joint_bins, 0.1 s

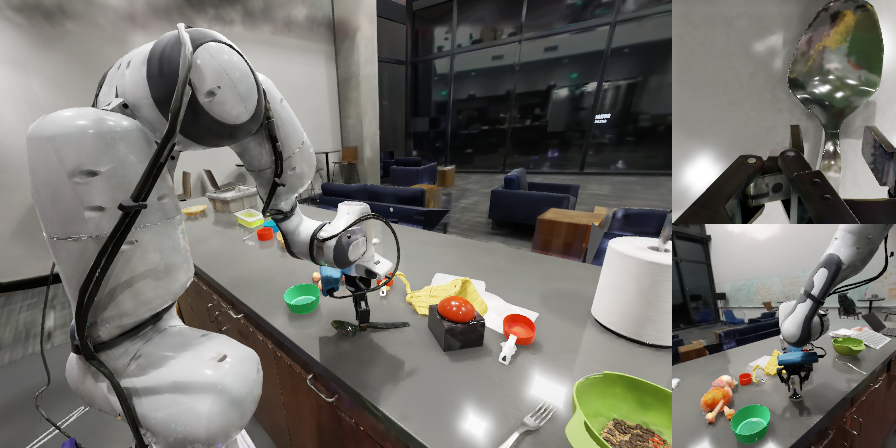R joints 26 2 -16 -146 1 149 48, 446 75 31, -1 -1 -100, 63 78 -1, 45. Camera -14 -341 543, 65 69 -33, 71 -70 -8

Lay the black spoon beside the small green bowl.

128 129 128 128 128 129 128 130
